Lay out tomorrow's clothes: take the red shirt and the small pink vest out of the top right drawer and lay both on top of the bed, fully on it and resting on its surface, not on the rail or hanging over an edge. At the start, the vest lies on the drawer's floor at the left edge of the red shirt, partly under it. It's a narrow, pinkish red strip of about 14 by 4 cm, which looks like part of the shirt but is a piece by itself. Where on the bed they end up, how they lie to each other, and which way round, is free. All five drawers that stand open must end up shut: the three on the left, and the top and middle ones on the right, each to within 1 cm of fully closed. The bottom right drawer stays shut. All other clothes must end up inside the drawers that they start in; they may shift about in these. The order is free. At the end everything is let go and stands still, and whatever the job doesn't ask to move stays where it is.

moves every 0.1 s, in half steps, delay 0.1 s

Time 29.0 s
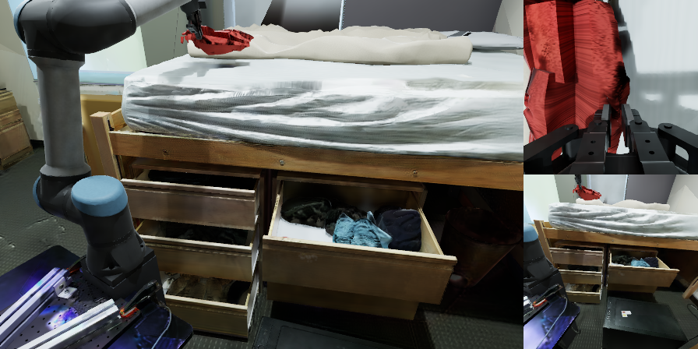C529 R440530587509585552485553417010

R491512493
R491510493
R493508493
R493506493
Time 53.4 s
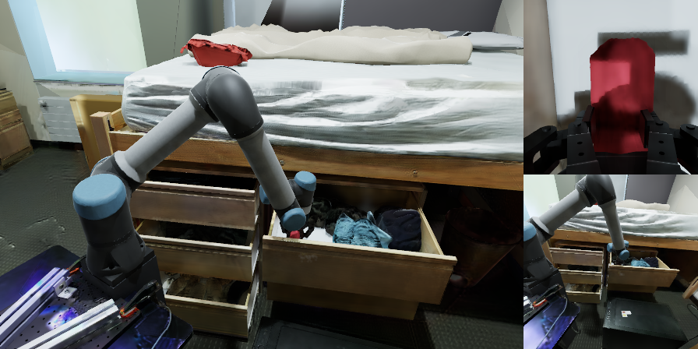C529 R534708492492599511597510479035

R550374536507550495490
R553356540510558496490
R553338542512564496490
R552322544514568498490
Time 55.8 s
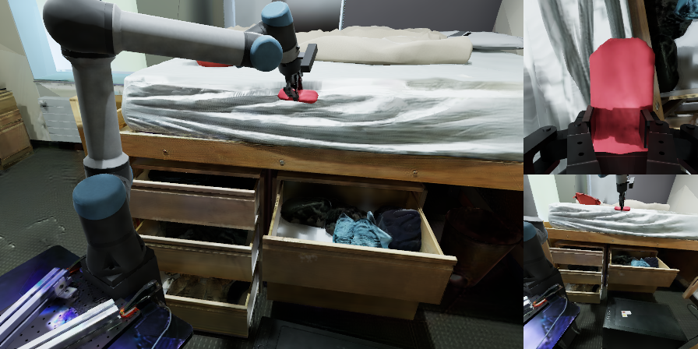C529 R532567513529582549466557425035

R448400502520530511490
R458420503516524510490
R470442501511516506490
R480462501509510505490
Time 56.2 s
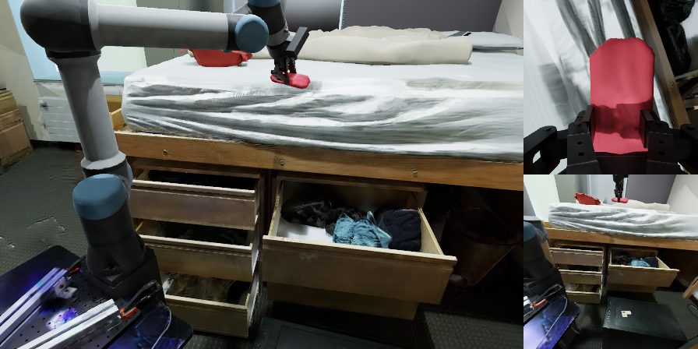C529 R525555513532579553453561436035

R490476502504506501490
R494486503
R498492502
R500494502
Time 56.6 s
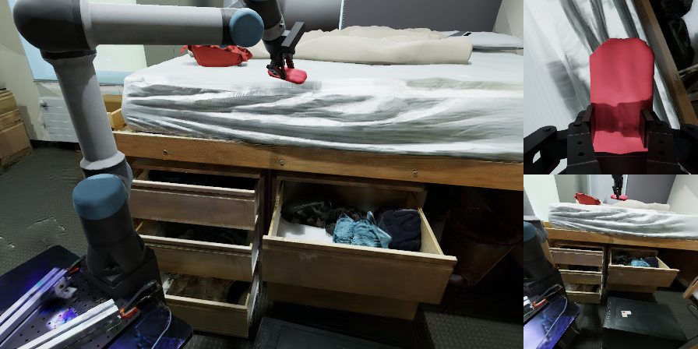C529 R523551513532578553451562439035

R500496502
R502496502
hold
hold
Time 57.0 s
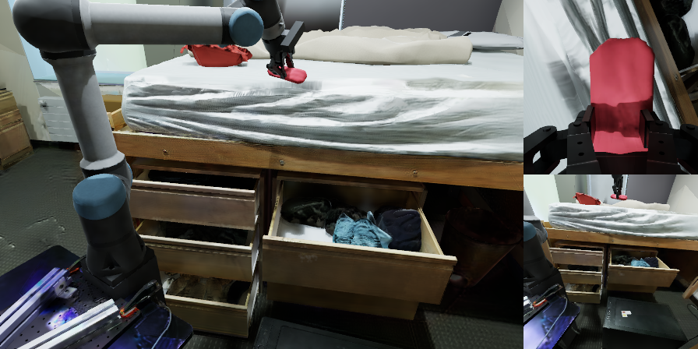C529 R523551513533578553450562439035

R503498506500498500490
R508494523498496502490
R514488548494492503490
R521482580491488506490
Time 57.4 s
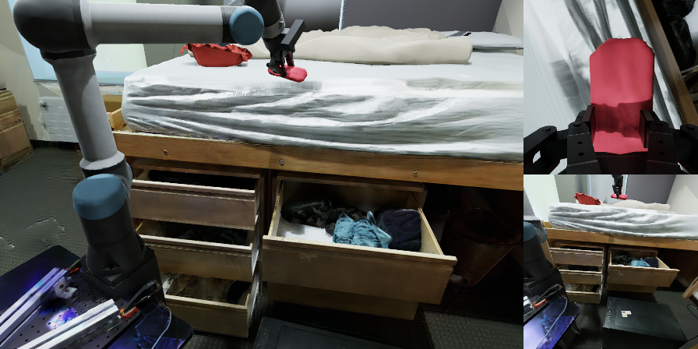C529 R524550514533578554451562439035

R524476614487482506490
R523474644483478509490
R517478671479474509490
R507484691477472508490
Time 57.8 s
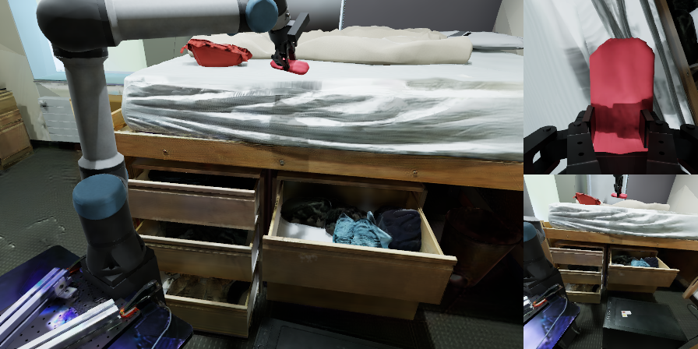C529 R526546526528581552454559433035

R492492704475470508490
R477502708475470506490
R462512705477470506490
R450520690476472504490
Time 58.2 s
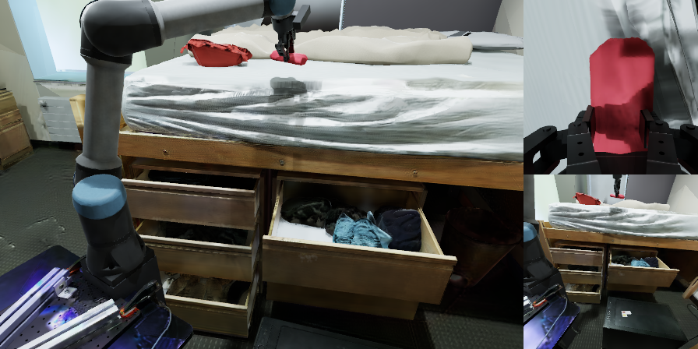C529 R526543550520586547461551423035

R444524669480474503490
R445526638482478503490
R456524602486484502490
R470522566490490502490
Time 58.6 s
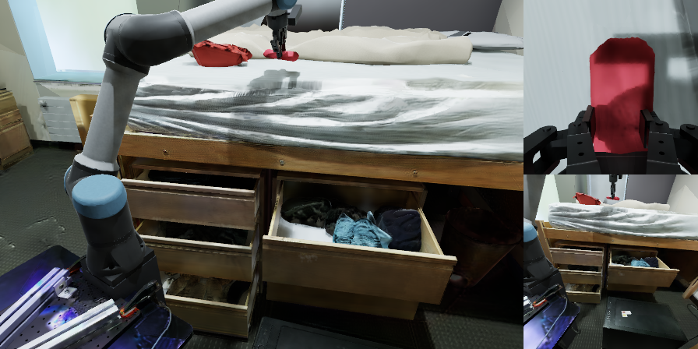C529 R520545570514590541469544415035

R484518537494494501490
R493516519
R497514509
R499512504
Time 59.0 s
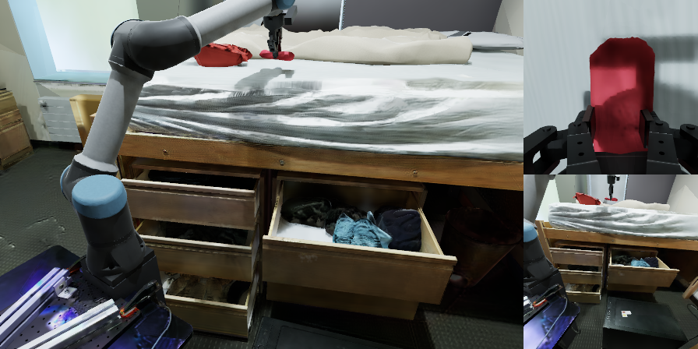C529 R518546577513591539472542413035

R500512502
R500510502
R502508500
R500506500
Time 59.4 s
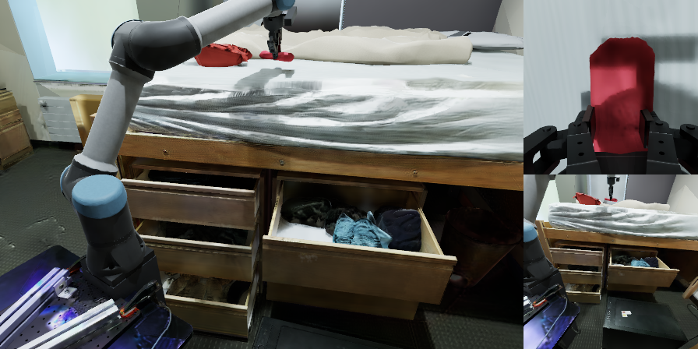C529 R517547577513591539472541413035

hold
hold
hold
R500512500
R500522500
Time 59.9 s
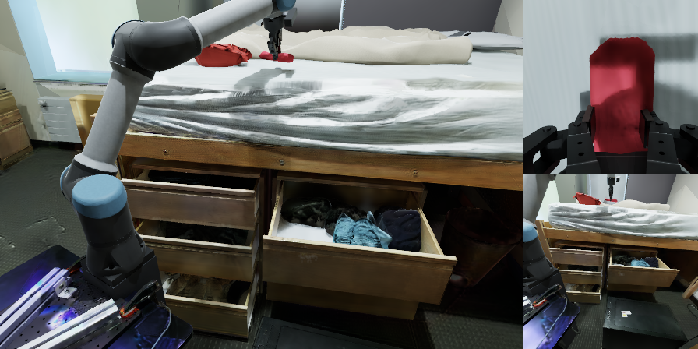C529 R518547577512591539472541413035

R500532500
R500536498
R500536498
R500528498
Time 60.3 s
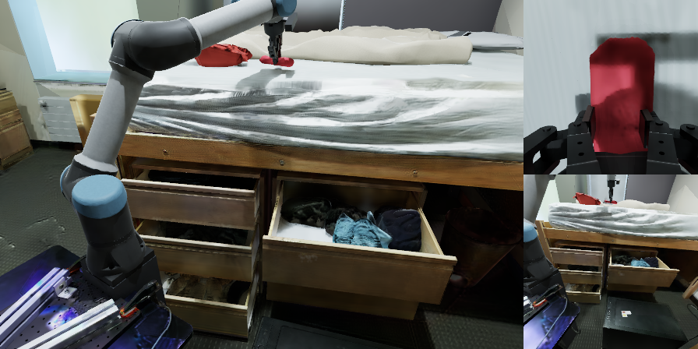C529 R518552577512592538472540413035

R500516498
R500504498
R500496498
R498492498
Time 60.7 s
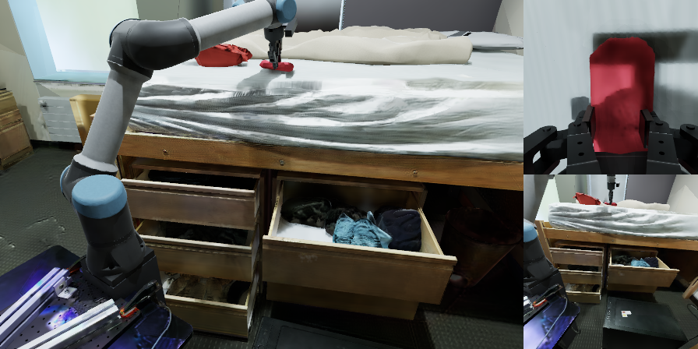C529 R518556577512592538472540413035

R498490498502500500528
R500492498500500500528
R500494498500500500528
R500496500500500500528
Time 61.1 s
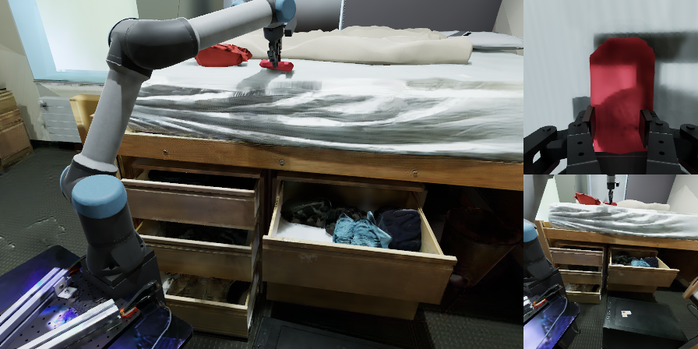C529 R517555577512591539472541413037

R502498500500500500524
R502498500500500500509
hold
hold
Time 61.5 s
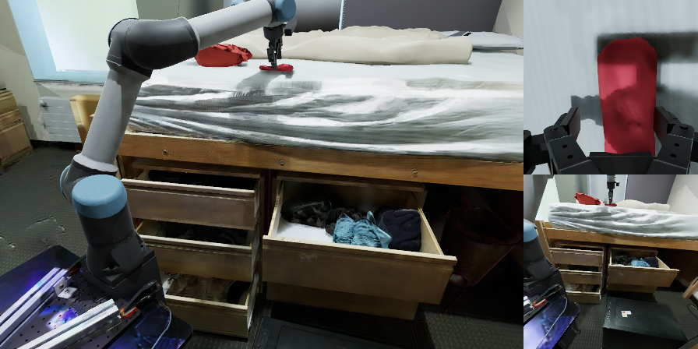C529 R517554577512591539472541413063

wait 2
R500504500
R500506500
R500504500
R499494496500500500509
R497482492500500500509
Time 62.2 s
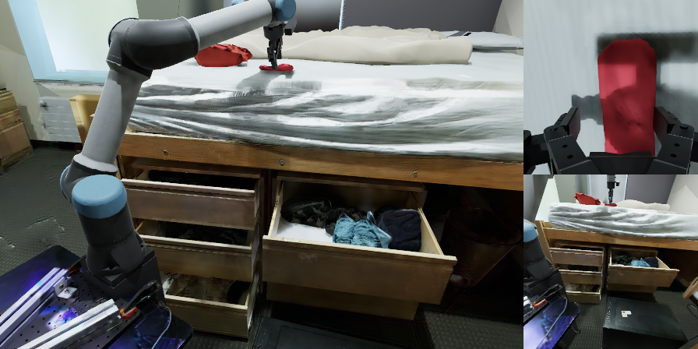C529 R518554577512591539472541413063

R496472486500500500509
R493460483500500500509
R493452481
R493448479
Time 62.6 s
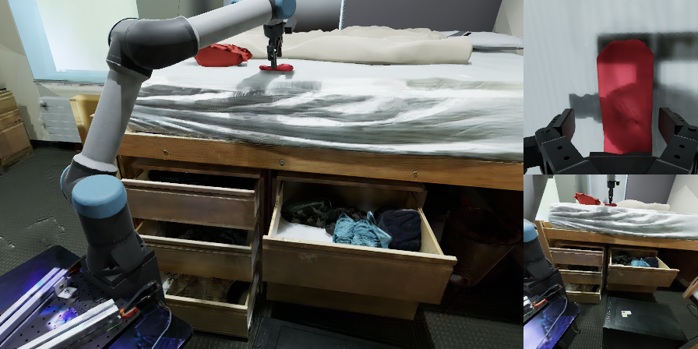C529 R517552576512592539472540413072

R493450481
R493456483500500500512
R494462487500500500512
R494470491502500500512
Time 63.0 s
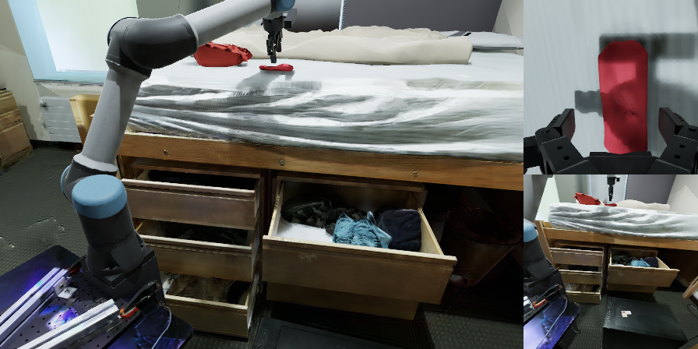C529 R517548574512592538472540413072

R497478492502500498512
R497484494
R497488496
R498490498
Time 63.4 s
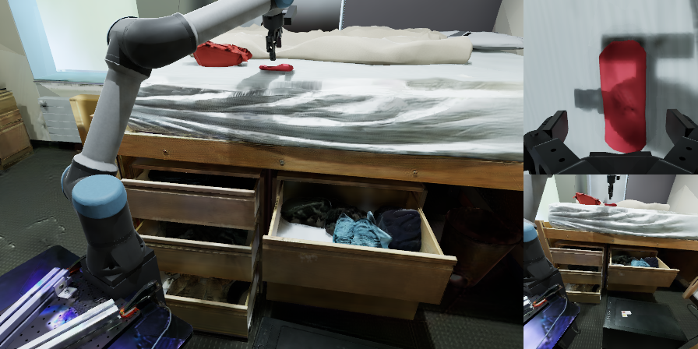C529 R516545573512591539472540413084

R498492498
R498494498
R498496498
hold
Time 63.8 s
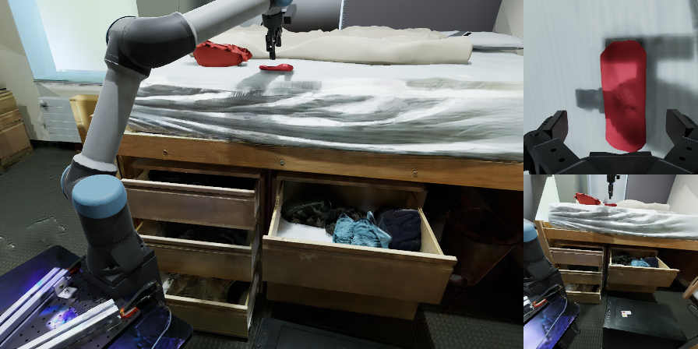C529 R516544573512591539472541413084

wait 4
R502502498
R508504489498498500500
R518506475498494498500
R531510454497490496500
R544514432495486493500
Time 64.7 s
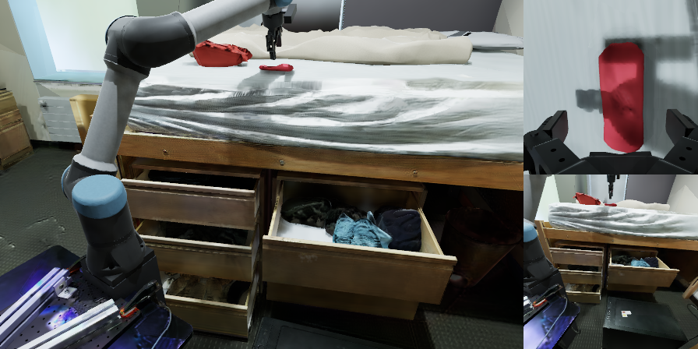C529 R517545571513591539473541413084

R554518410494482491500
R565524388492478489500
R570528369492474487500
R573534350492470485500
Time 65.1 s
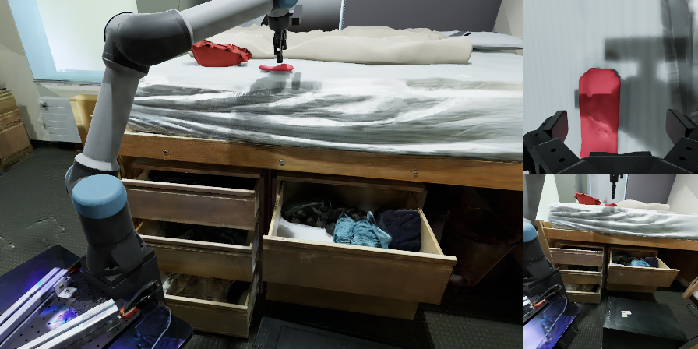C529 R523547562513592537481539410084

R572538332492466485500
R570544317489464484500
R565550303489462484500
R558556292489460482500
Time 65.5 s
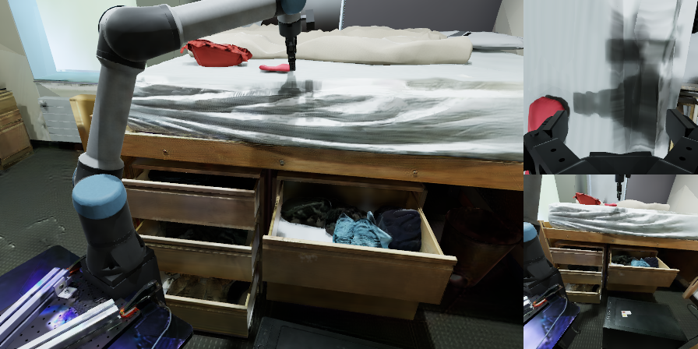C529 R531551543514592536496536407084

R547562286489458482500
R535568280489456482500
R523572276489454482500
R508576276489452482500
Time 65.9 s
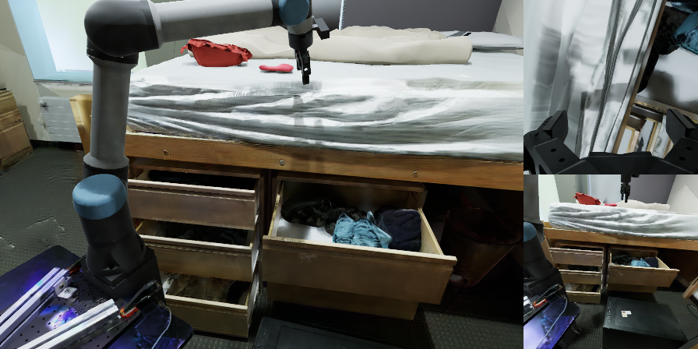C529 R538558517515593534515531406084

R495580278489452480500
R481584284489452480500
R469588292489452482500
R458590302489454482500
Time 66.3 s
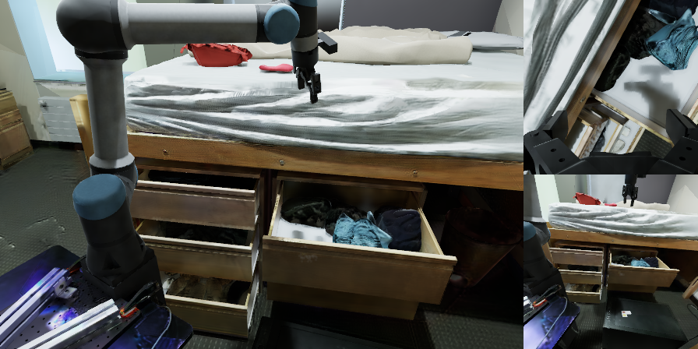C529 R538568491516593532536525410084

R448592314489454482500
R439592325491456483500
R434592341491458483500
R432590355491460483500
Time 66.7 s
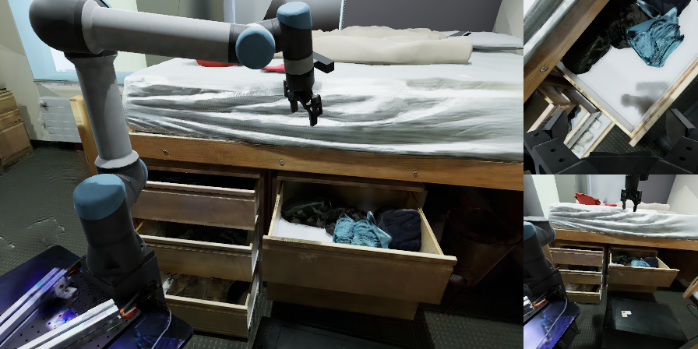C529 R532578468517594531554518418084

R430586369492462485500
R431582386494464485500
R433576401494468487500
R438570415494472489500
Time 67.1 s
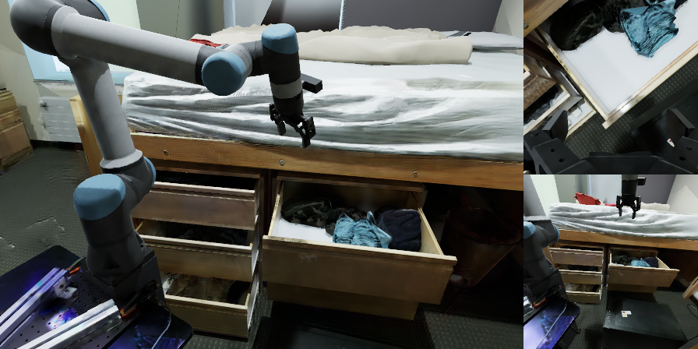C529 R524589452518594531567511427084

R444562430496476488500
R452554443496480490500
R460542456497484492500
R471530470497488494500
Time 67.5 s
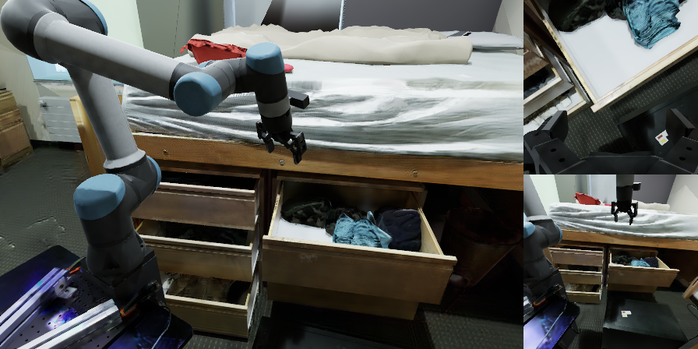C529 R517596443519593531575506434084

R483520481500492498500
R490512489
R495506495
R497504496
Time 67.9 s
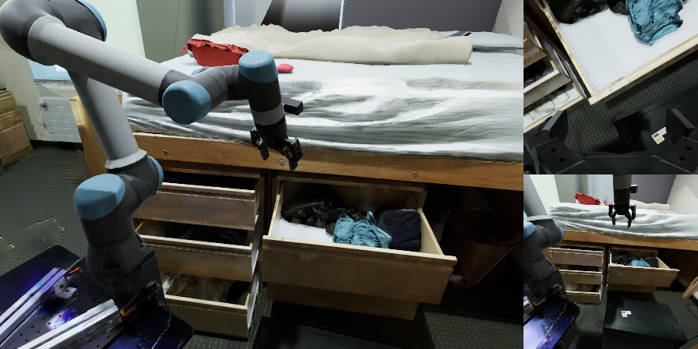C529 R514599440519593531578504438084

hold
R506506497
R520522497502496500500
R542548495504492499500
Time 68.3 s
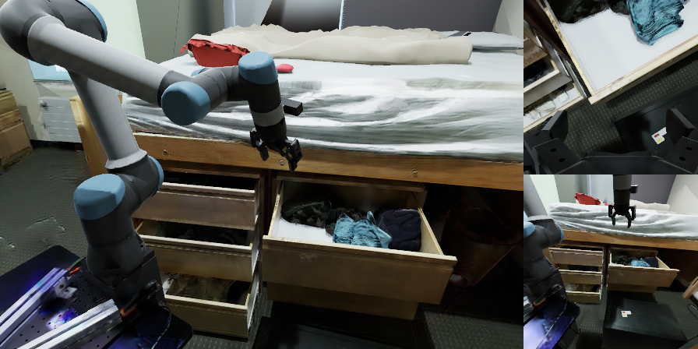C529 R514600440519593531578504438084

R566582493508484499500
R588622490512478498500
R604660489516474497500
R610698488519470495500
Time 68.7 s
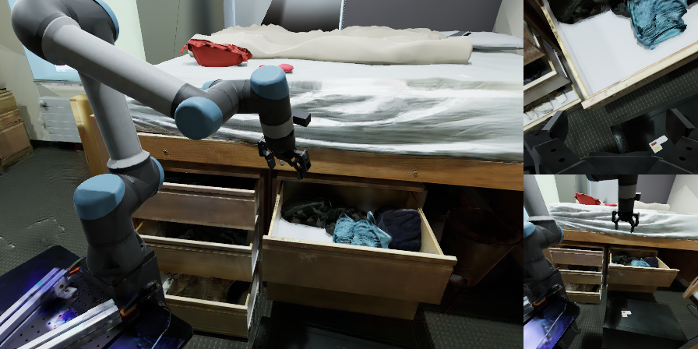C529 R521608439518592535582506443084

R608730491523466492500
R582688493517474493500
R570708497519472493500
R557728501521472491500
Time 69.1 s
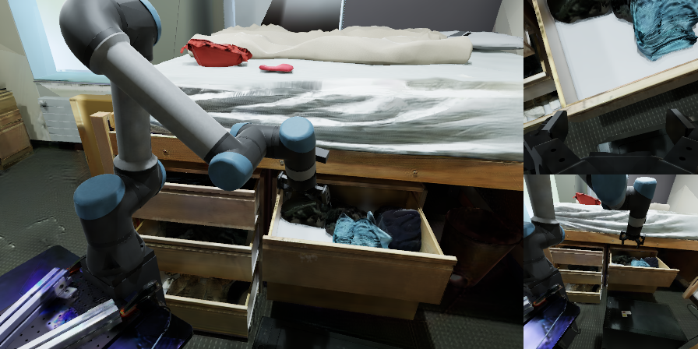C529 R533631438515588544588508454084

R543758505524470488500
R529710505521476491500
R512722512522476488500
R495726517522476486500
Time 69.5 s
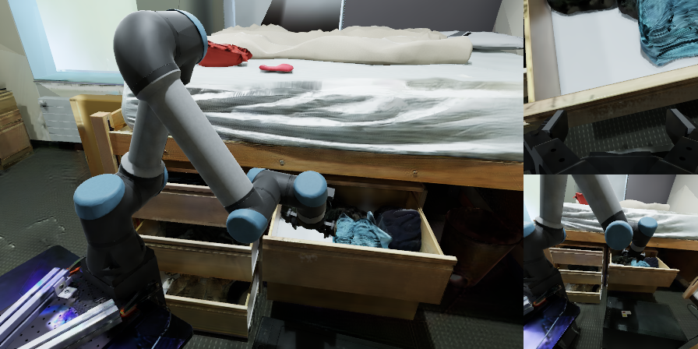C529 R539658438513584553593508465084

R478738526524476486500
R462740530524476484500
R449724535522478484500
R445696535520482485500
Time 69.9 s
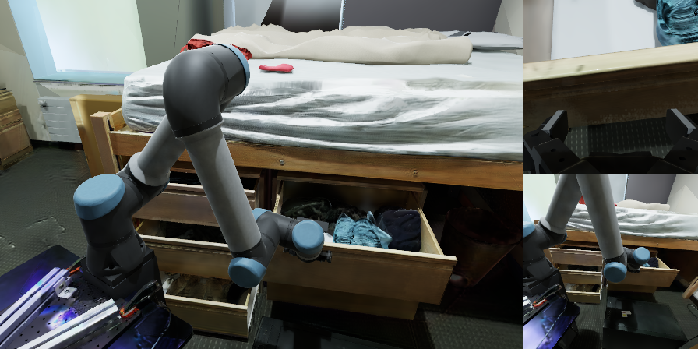C529 R538685440512577562597505475084

R449658533516486487500
R457616525513490490500
R470576517507494493500
R482544511503496495500
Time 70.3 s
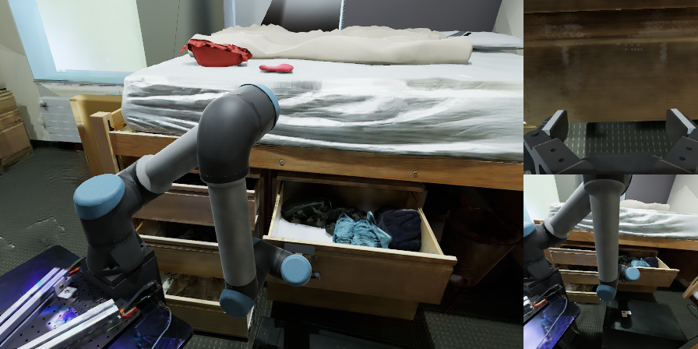C529 R532705444512572569598501482084

R491524506
R494514503
R498510502
R498506502
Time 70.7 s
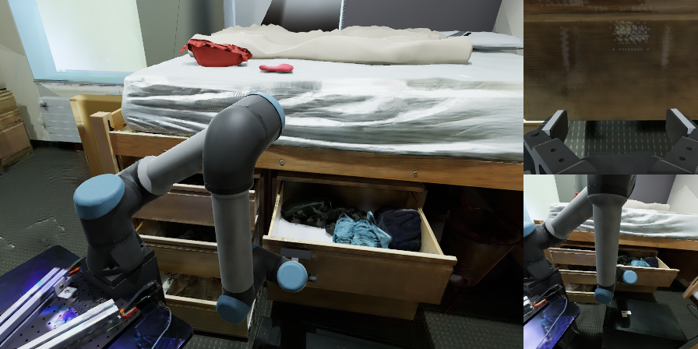C529 R530708445512571569599500483084

R498506502
hold
hold
hold
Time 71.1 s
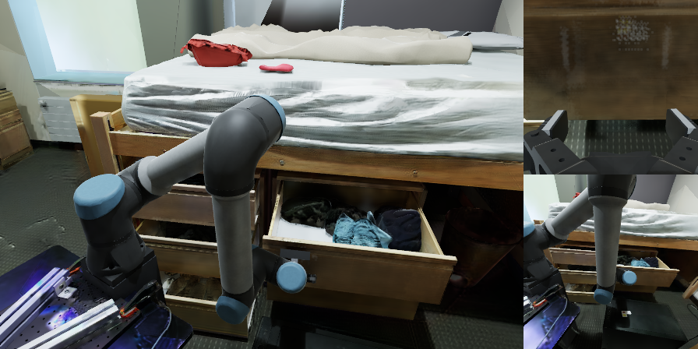C529 R530709445512571569599500483084

hold
R504498512
R506498523
R508498535502500500500
R509498541
R508498547
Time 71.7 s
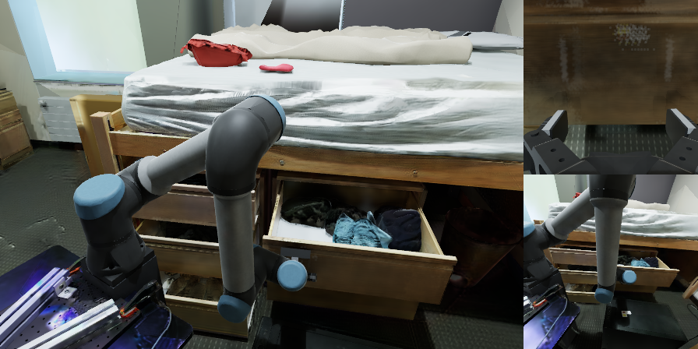C529 R530709447512571570599500483084

R508500547
R508500549
R506500539
R506500539502500500500
